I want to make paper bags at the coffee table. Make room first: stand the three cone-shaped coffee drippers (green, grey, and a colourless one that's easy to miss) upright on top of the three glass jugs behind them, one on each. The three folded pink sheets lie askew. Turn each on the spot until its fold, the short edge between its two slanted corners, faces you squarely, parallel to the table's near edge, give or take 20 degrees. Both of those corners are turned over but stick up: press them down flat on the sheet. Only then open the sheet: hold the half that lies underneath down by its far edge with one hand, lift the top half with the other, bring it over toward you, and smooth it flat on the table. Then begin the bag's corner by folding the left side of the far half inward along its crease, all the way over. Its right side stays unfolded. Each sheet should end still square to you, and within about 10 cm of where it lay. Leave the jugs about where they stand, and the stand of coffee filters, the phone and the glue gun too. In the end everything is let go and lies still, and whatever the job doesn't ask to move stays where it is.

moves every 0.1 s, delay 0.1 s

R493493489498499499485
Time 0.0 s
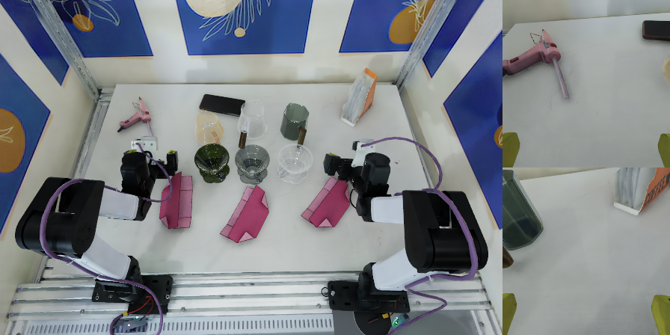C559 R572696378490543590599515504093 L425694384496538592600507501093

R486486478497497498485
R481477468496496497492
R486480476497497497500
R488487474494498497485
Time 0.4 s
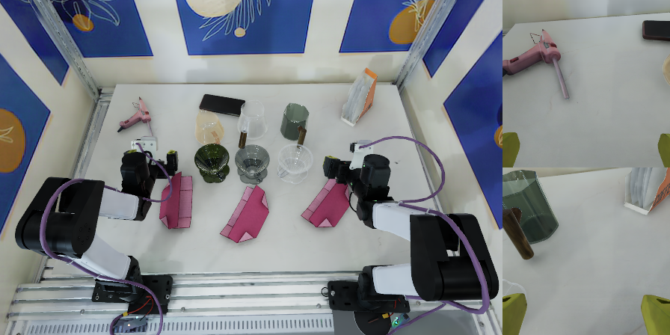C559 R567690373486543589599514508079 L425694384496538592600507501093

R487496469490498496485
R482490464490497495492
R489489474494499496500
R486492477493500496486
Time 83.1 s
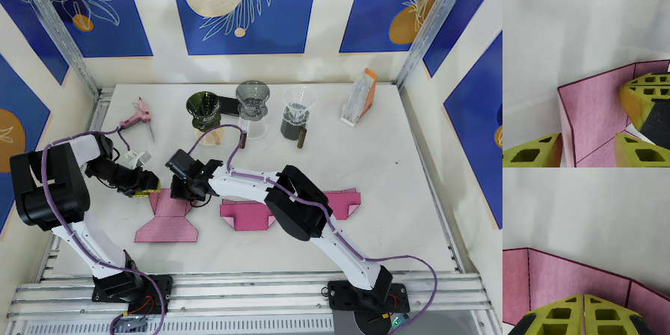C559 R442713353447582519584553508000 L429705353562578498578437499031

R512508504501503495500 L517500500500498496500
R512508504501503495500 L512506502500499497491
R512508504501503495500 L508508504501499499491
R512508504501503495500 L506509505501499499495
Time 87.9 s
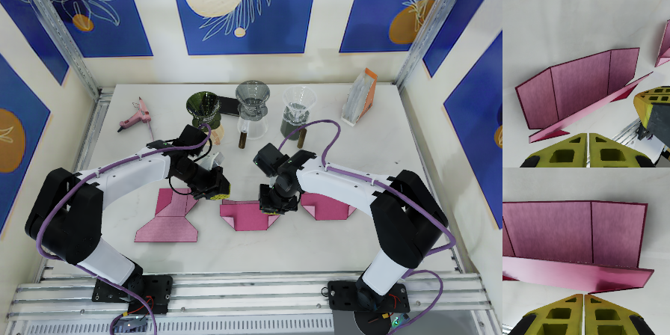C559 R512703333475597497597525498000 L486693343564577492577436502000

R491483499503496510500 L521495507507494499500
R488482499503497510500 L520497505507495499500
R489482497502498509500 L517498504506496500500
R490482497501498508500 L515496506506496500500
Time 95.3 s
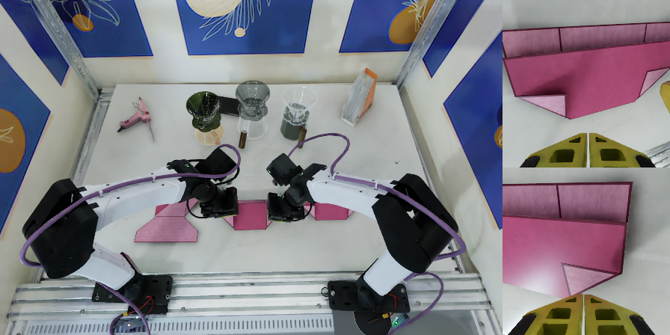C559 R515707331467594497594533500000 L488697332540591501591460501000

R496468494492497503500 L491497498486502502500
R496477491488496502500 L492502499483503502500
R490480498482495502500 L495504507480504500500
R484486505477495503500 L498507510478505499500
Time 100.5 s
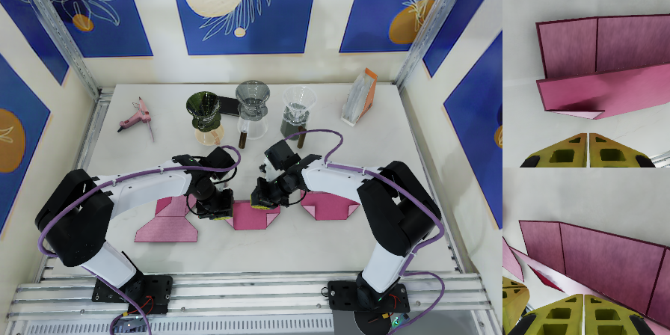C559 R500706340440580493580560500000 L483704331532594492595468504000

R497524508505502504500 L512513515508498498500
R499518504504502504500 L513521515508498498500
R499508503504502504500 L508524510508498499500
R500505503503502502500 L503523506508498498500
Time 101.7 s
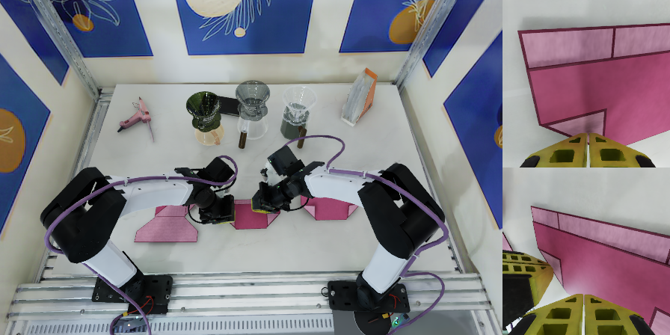C559 R501705337437577493578563502000 L485712332538593497593462503000

R510482502494499492500 L492469494500499502500
R513488501491498490500 L499456499499499500500
R515495499488497487500 L507445508500499496500
R513498499490497489500 L511453510501500495500
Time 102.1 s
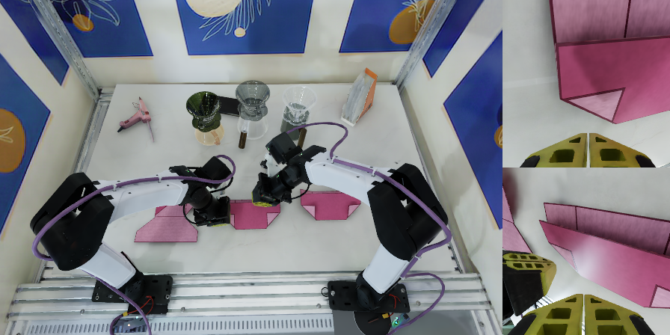C559 R501698338442581487581558499000 L482707329534594492594466504000

R513497500489496488500 L510462512496501494500
R514496501488496487500 L509469514490502494500
R511497506488496487500 L512475523486504492500
R511500505490497488500 L513484525485505492500
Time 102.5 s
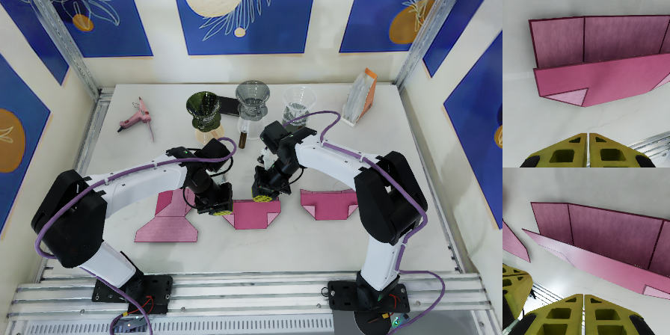C559 R502696341450583476586550497000 L485697334539591487592462508000

R513502501491497489500 L510489519486506492500
R512505501493498490500 L507493512490506494500
R511506503496499492500 L506495508494505495500
R510507505498499493500 L505496507497504496500
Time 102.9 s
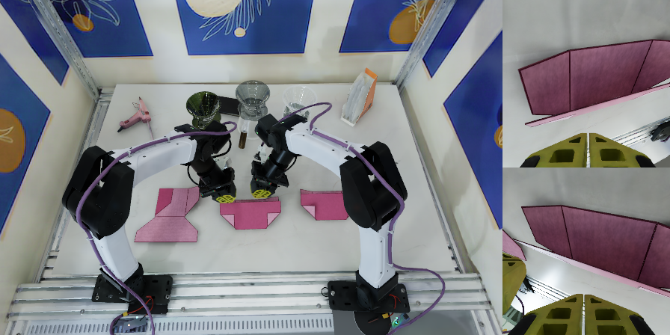C559 R502696342457584467590544496000 L487698341542586473591459512000

R509506505499499494500 L505497508499503496500
R508506507499500495500 L505496510500502496500
R507506507499500495500 L505496511500502497500
R508506507499500495500 L505496511500501497500
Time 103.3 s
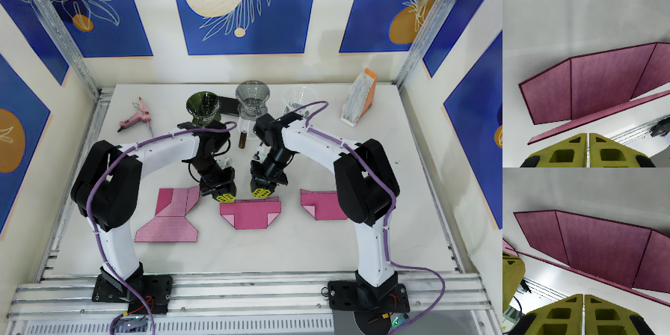C559 R502698343460584464591542496000 L487700342543585469590458511000

R507506506500500495500 L505497511500501497500
R508504504500500496500 L504495508501501497500
R508503503500500496500 L505493507501501497500
R508503503501500496500 L505491506502501498500
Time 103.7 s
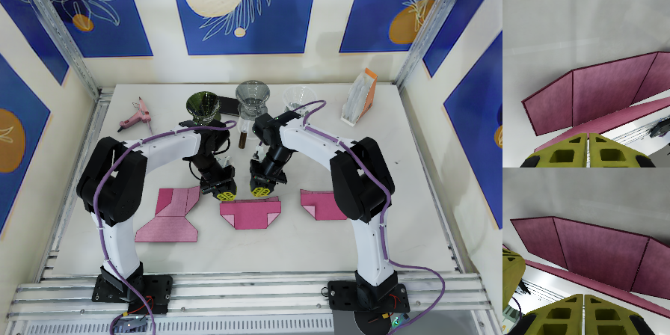C559 R502699344461584463591541496000 L487701344544584467590458512000

R508503503501501497500 L505491505502501498500
R508503503501501497500 L505492505
R508503502501501497500 L504492504
R507502502500500497500 L504493504
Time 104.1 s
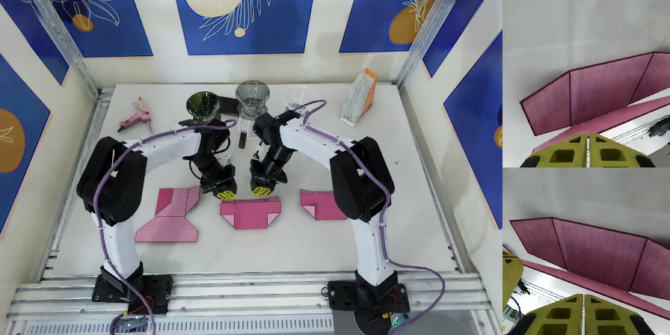C559 R502699345461585463592540496000 L487700345544584468589457511000

R505502500 L502496501
R503501499 L501498500
hold
hold
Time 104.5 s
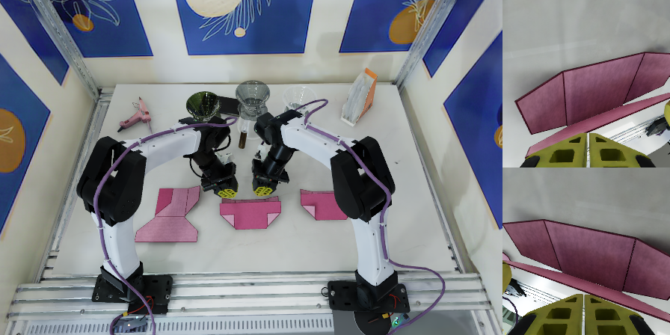C559 R504699345463586464592538496000 L488699345545583468589456511000

hold
hold
hold
hold
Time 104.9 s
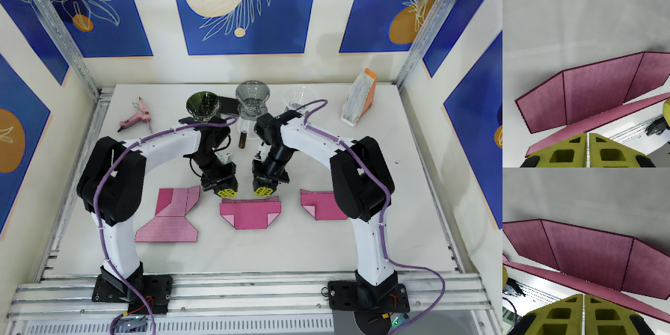C559 R504699345464586463593537496000 L488699345545583468589456511000

hold
hold
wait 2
R498513503 L502502502
R496525506 L503503504
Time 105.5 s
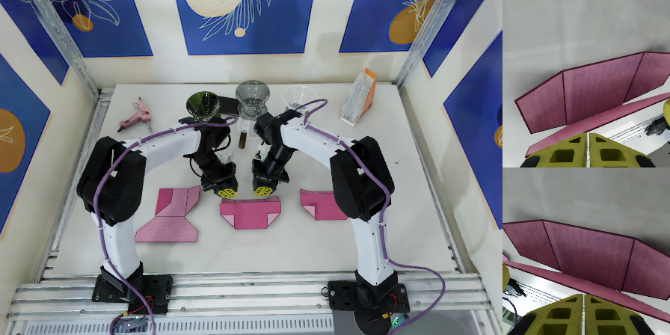C559 R504699345464586463593538496000 L488699345545583468589456511000

R497536506 L503505506
R498541505 L504506507
R501538500503501502500 L503508506
R502534497503501502500 L503510505
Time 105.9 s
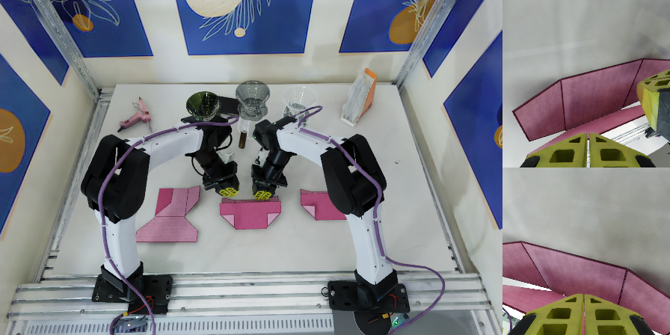C559 R504709345465585461593536495000 L489700347545583468589456511000

R500523500504500502500 L502513503
R497513504504500502500 L503516503
R499512503504500501500 L502519501
R499512503504500501500 L500523497
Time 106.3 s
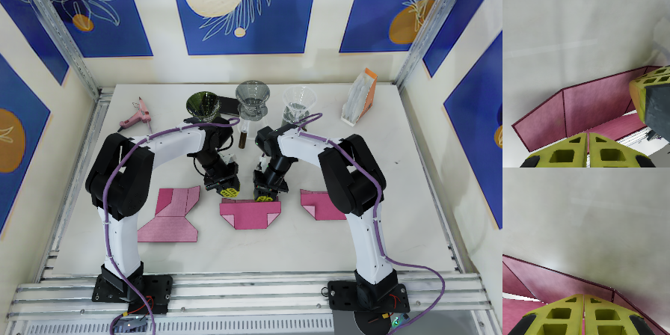C559 R505713344464584460593537494000 L489703347545583467589457511000

R499512503504500501500 L497513488
R499512503504500500500 L497502482
R499512503504500500500 L498490480
R499512503504500500500 L502479480503499498500
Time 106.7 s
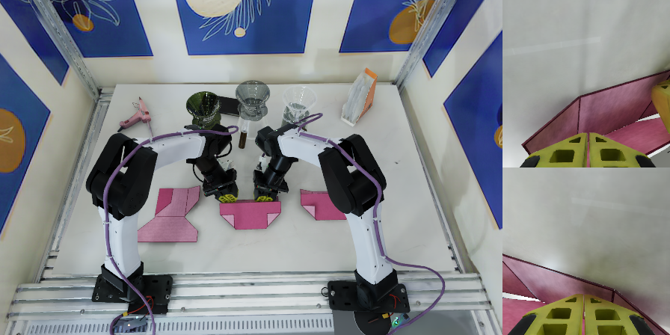C559 R505712344464584460593537494000 L487707344543583465590458512000

R499512503504500500500 L506474480505499497500
R499512503504500500500 L506477478504498498500
R499512503504500500500 L506485471506497500500
R499512502504500500500 L507490467509496501500
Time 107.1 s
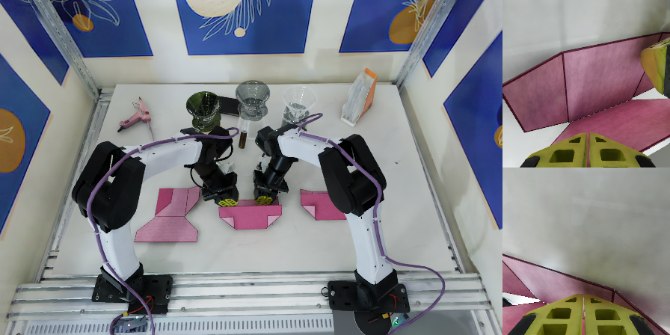C559 R505712344464584460593537494000 L488701338544583467589456509000

R499512503504500500500 L509496464514494501500
R499512503504500500500 L510500467519493502500
R499512503504500500500 L510509473520491502500
R499512503504500500500 L511516479521490501500
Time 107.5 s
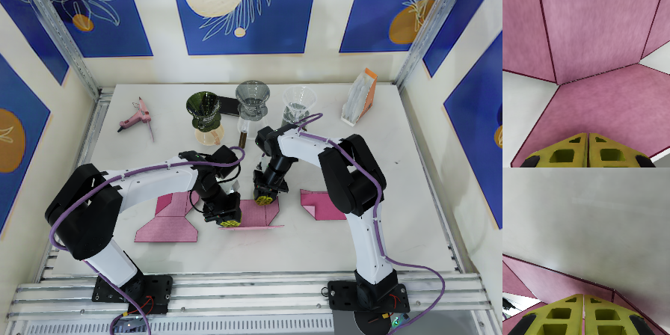C559 R505712344464584460593537494000 L491700322542587473590458504000

R499512503504500500500 L509526489518489500500
R499512503504500500500 L507532496516489499500
R499512503504500500500 L505529507513490497500
R499512502504500500500 L504524513512491496500
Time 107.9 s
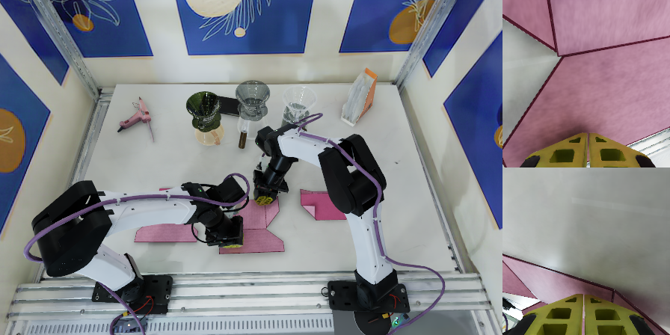C559 R505712344464584460593537494000 L491709311538591483592461502000

R496512509510501503500 L504514511510493496500
R492512516515503506500 L503510505508494497500
R493511517520505509500 L501507499507495498500
R494509517523506510500 L497507495506495500500
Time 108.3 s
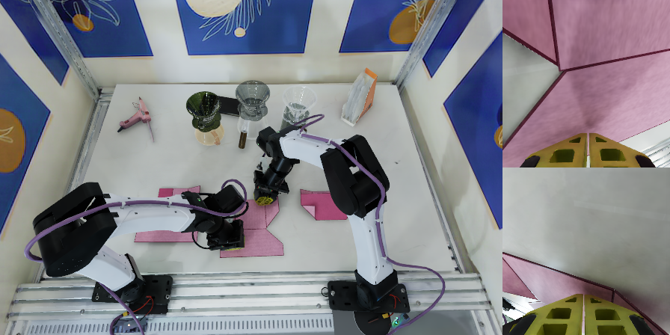C559 R505713344461584463592540494000 L493712312543590487590457503000

R498510510525507511500 L491508490506495502500
R502511503526507511500 L486510486505496502500
R502511503520506507500 L484495492504495502514
R501510505512505503500 L484480501504495503505
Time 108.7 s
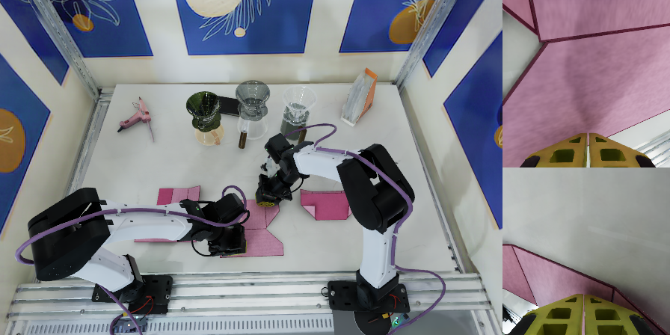C559 R505713343448584483585553500000 L493712308545589489589455501001

R501510507506504499500 L487477507504495503500
R503510504505504498500 L491474521505495500504
R503510503504503497500 L496473534506495497509
R503510502504503497500 L492476546507496495519
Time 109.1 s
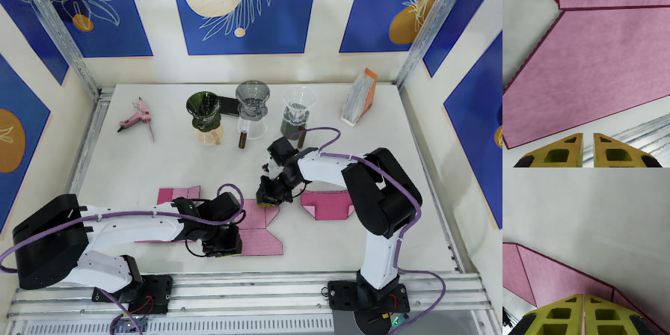C559 R505713344446583487584555501000 L490707308542590489591458504007

R504510502504503497500 L489479548507498493515
R504510502504503497500 L486483545507500491508
R504510502504503497500 L491488529506502493500
R504510502504503497500 L493488528506504493522
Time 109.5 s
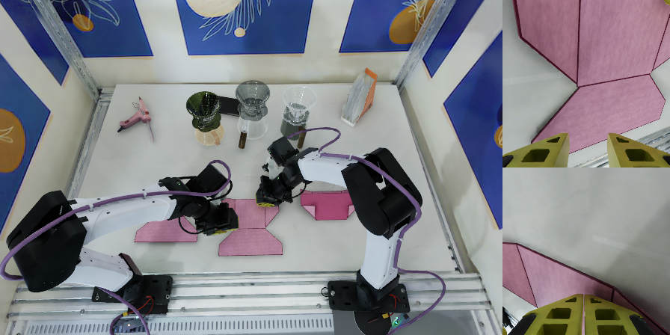C559 R505713344445583487583555500000 L485703323547588496588454509024

R505510502504503497500 L493487533506504492522
R505510502503503497500 L490487543506502491512
R505510501503502496500 L491491536506501493500
R504510501503502496500 L495495531506503493500
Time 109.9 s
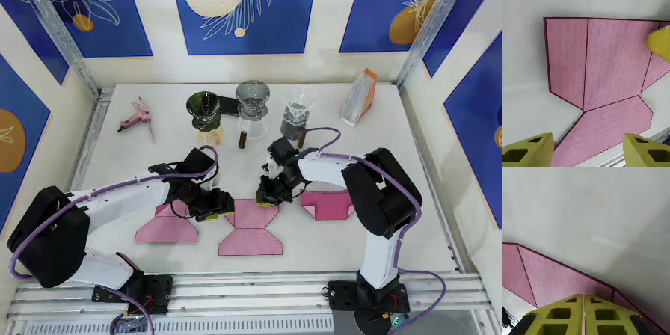C559 R504713344445583487583555500000 L481700333552585498585448508045

R504510501503502497500 L497497527505504494500
R505510501503502497500 L498498525505502495500
R505510501503502496500 L500503521505502496500
R504510500503502496500 L504507515505502497500
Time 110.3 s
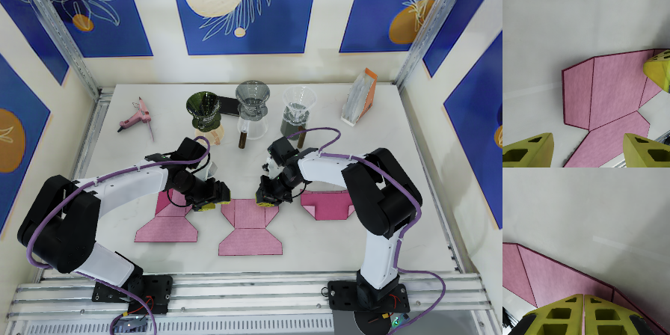C559 R504713344445583487583555500000 L479701340555584498584446506045

R504510500503502496500 L505509515505501497500
R505510501503502497500 L506507518506500496500
R505510501503502497500 L506502518507500496500
R505510501503502496500 L504502515507499496500
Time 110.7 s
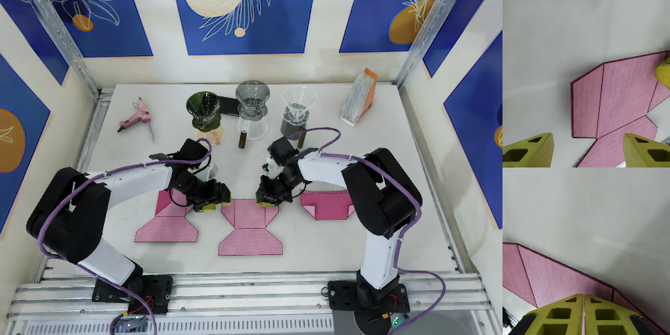C559 R504713344445583487583555500000 L479705341554584495584446506045

R504510500503502496500 L503502512507499496500
R504510501503502496500 L502504510507499496500
R505510501503502496500 L500507506506499497500
R505510501503502497500 L499510503504499498500
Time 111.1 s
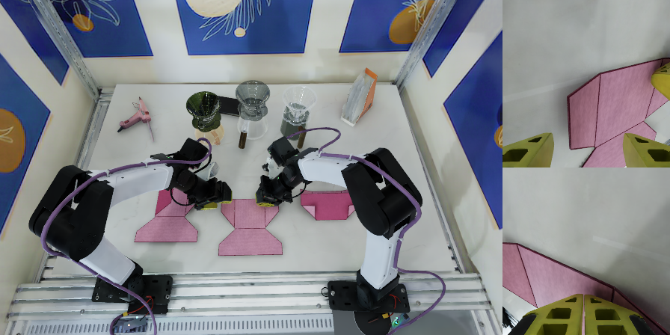C559 R504713344445583487583555500000 L480705342556583497583444504045

R505510501503502497500 L499508504504499498500
R504510501503502496500 L500505506504499498500
R504510501503502496500 L500503505504499498500
R504510501503502496500 L500503505504499498500
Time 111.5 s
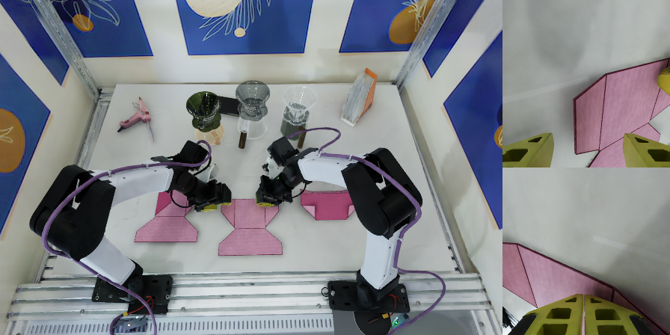C559 R504713344445583487583555500000 L480707342556583497583444504045

R505510501503502497500 L499503505504499498500
R505510501503502497500 L499503505504499498500
R504510501503502496500 L499502504504499499500
R504510500503502496500 L501499505503500499500
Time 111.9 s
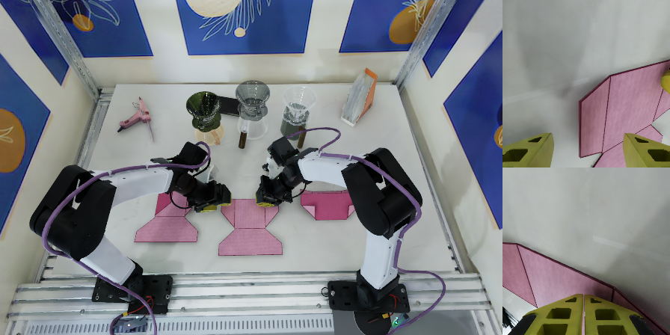C559 R504713344445583487583555500000 L479708342556583498583444504045

R504510501503502497500 L501498504
R505510501503503496500 L501498503
R505510501503502496500 L500498502
R504510501503502497500
